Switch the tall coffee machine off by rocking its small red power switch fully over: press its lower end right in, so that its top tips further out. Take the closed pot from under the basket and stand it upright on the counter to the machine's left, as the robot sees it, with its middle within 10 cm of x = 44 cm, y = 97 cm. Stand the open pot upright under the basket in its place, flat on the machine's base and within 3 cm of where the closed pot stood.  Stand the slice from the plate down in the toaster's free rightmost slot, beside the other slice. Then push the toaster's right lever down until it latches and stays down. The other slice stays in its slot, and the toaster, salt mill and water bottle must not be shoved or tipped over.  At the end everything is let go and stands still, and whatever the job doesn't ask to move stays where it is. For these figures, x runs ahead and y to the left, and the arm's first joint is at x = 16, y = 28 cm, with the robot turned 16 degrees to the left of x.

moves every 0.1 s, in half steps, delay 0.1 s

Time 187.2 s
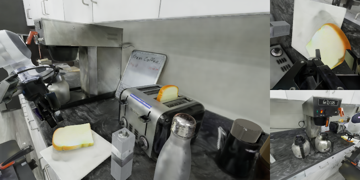C520 R437580354563572470434570529050e398446290

R487490508496496488500
R486490510496496488500
R489490507495498490500
R492492504494500492500
R497490501494502494500
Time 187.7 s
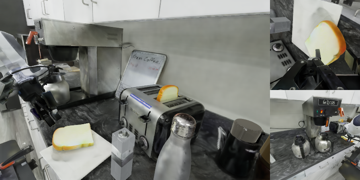C520 R434580356567569473436572527050e397445292

R500490500494502494500
R500490500495502496500
R499490502495502496500
R499492502
R499494502
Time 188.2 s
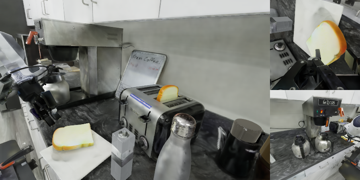C520 R434579356568567472438574526050e397445293

hold
hold
hold
hold
hold
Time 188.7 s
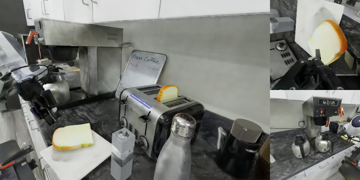C520 R434578356569566471439575526050e397445294

hold
hold
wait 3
R498512499498500495500
R496524501497500490500
R496546499493500483500
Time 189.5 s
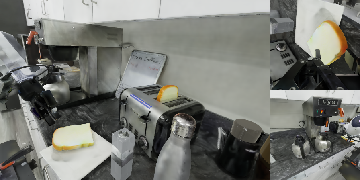C520 R434579356569566470439575526050e396445296

R497562501491500476500
R500554506493498478500
R507556509492496480500
R513554511495496483500
R513544511498496487500
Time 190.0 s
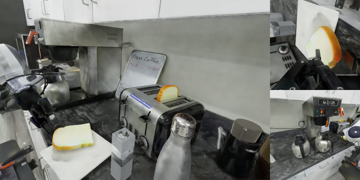C520 R433586353574557466447582522050e392445311

R519534507501496492500
R523524506501496496500
R525518502504496499500
R525516502504496501500
R523516500506498502500
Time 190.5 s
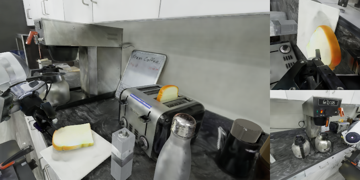C520 R436589353578552465452585520050e390447321

R523516495506498502500
R522516493506498502500
R522518491505496504500
R518518491505496504500
R511516493505498504500
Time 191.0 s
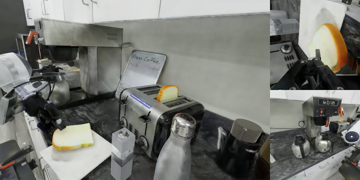C520 R440589353578552465452585520050e391447321

R506514496
R503514497505498504500
R503514497505498504500
R503514497505498504500
R501512496
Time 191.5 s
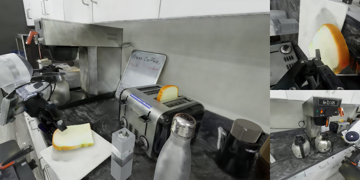C520 R441590352578553465451585520050e391447321

R501508496
hold
hold
hold
hold
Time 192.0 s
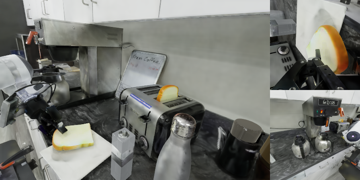C520 R441591352577554467450584521050e392447321

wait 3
R499494502500498500471
R500492500500500500471
R500482500500500500460
R500474500500500500463
R501456498498500499474
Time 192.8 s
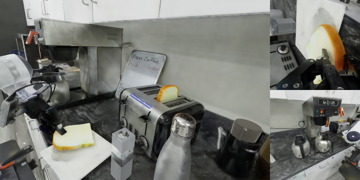C520 R441591352577554467450584522024e392447319

R499446497497500501479
R495432496497500503481
R491422495498500506483
R487404494498500506486
R487390489497500508488
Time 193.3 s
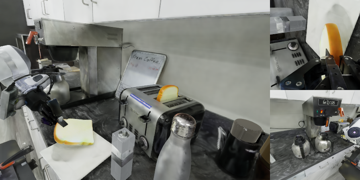C520 R443581354579552468453585522012e394445308

R488394485496502505488
R487404483498502506488
R488436481496502505490
R488464481496500505490
R490484480494500504490
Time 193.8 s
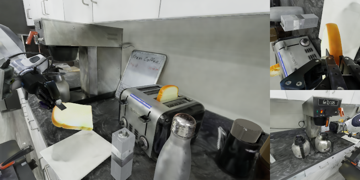C520 R442565354579553469452585523011e397446289

R489494482492502504490
R491494484492502504490
R492494487492502504490
R493494491493502502490
R493494495
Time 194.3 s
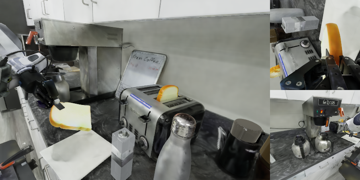C520 R442564352578554468451584522011e398447285

R494496500
R497498503
R499498504
R501498504
hold
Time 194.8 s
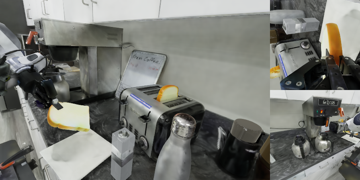C520 R441563352578553467451585521012e398447285

hold
hold
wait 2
R504488499499498502490
R508476501
R533446503493490502490
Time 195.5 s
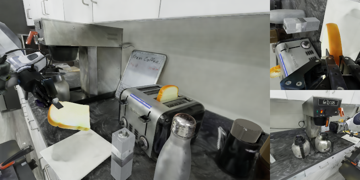C520 R441562352578553467451585520012e398447284

R557420505489482502490
R587406507484474503490
R606402505482470502490
R618406503480466502490
R620410502478464501490
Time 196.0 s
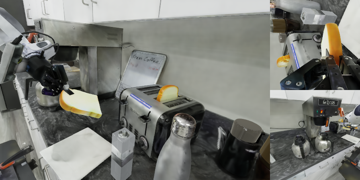C520 R453548354581550470449586505011e400450273

R622412502477462498490
R623416507475460498490
R625422512475458500490
R626424516473458499490
R628426517472458496490
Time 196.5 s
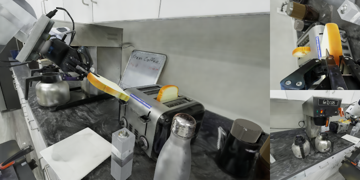C520 R476532354587545479451584478011e400458258

R628426517472456496490
R617434517472458496490e495522471
R604442517474460495490
R588450516476464496490
R583454516476462496490
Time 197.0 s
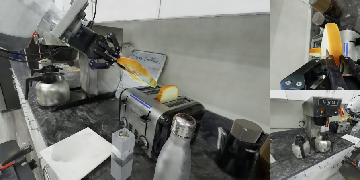C520 R498519355591541491459578453011e399462252

R583456516474460495490
R569464514479466495490
R570464512477464494490
R571464514473458493490
R574466513468454493490
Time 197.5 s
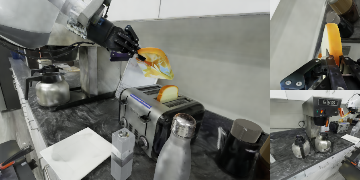C520 R511512356592540500469571436011e401463250

R576470507467452493490
R566476506465452492490
R557482505465452492490e502496505
R545492505463452491490
R537498504463452491490
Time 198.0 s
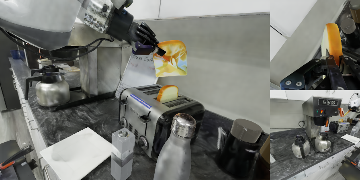C520 R525506355590540517493554416011e403465248

R527510503463452491490
R519516500463452491490
R513522498463452491490
R510526497464454494490
R507528498464454494490
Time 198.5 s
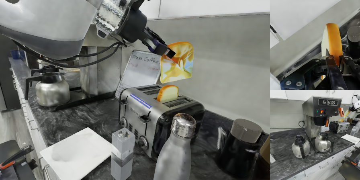C520 R530508354585542532519532407011e403466248

R508530501465454492490
R511532504465452492490
R515534505467454491490
R512526508477466494490
R514520515485476495490
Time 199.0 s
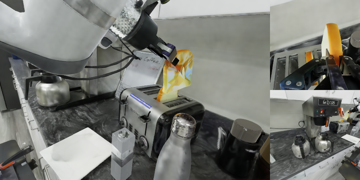C520 R533514352577547543544510411011e404463251

R513516524489480494490
R512514525493484495490
R513512524495484496490
R512510521497486497490
R511510518497486497490
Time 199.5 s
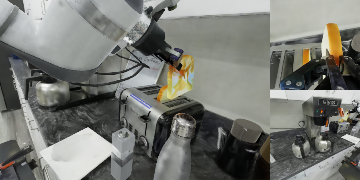C520 R536517353574549546552502414011e408461255

R509510518498486499490
R504506518498488499490
R499502515501492498490
R495500513503494499490e506492515
R494498511503494499490
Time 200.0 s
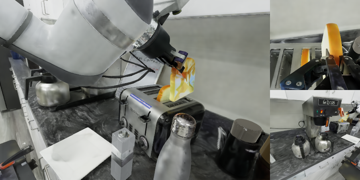C520 R539519354573550547555499416011e411460258

R494498511504494499490
R492498510504494499490
R495498509
R495500507
R499500504
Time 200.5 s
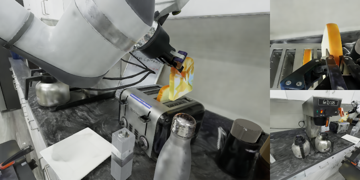C520 R538519355572549550557500418011e412460258

hold
hold
hold
hold
R498508499
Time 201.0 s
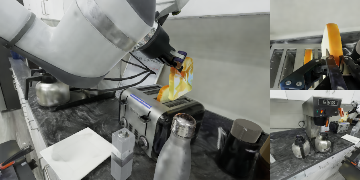C520 R538519356571549550557500418011e412459259

R497514501
R501530503499498502490
R504540506
R507548509497498503490
R509550510498498506490
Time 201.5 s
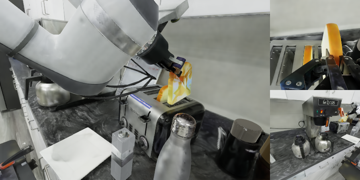C520 R538523356571550550558500418011e414460259

R513552511495500507490
R518554510495500509490
R518554510492500510490
R518554510490500511490
R518552508489502513490
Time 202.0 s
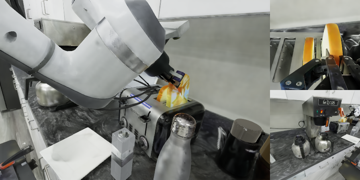C520 R540533358567555550559501419011e421462261

R517548506487502512490
R512536502489502509490
R510534501489500509490
R507532498489500509490
R507532498489500509490
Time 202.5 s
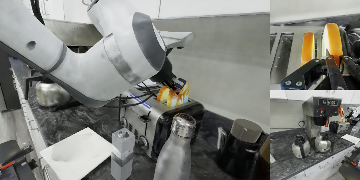C520 R542539360564560548559502419011e425462264

R503528499491500507490
R502530501493500508490
R502530501493500508490
R504532501492500510490
R503526503493500508490
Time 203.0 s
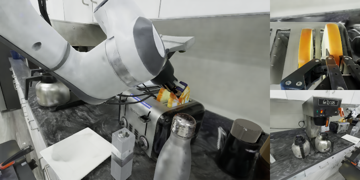C520 R543543360562564545558500418011e426462265

R501520504495498507490
R499516502496498505490
R498516499498498506490
R498514499498498506490
R497514501
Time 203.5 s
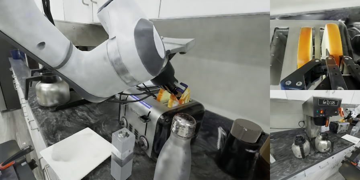C520 R544544360562566543557499418011e427463265

R497512503
R494508504
R494502504
R494500504
R497500503
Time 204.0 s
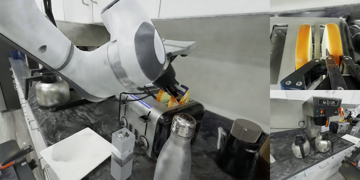C520 R544546360560567543558500419011e428464263

hold
hold
hold
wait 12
R499500496500500500520
R499500497500500500520
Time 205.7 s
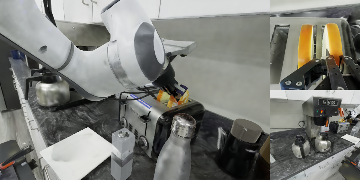C520 R543546360560567544559501419012e428465262

R499498497500500500520
R500498500500500500511
R499496502
R501496503
R501496503
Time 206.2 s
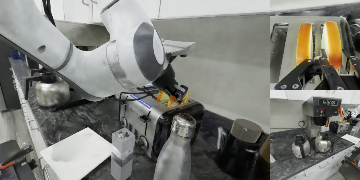C520 R543546360560568543558501419032e428465262

hold
hold
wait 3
R483486488
R464472475
R442466459500500500490
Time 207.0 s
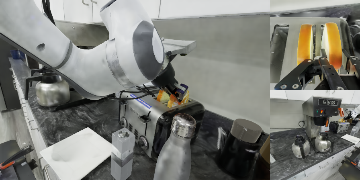C520 R543545360560567544559501419032e426464262

R427470447498500499490
R419478442497500501492
R433488455
R429496460498500499487
R422500462497500497487
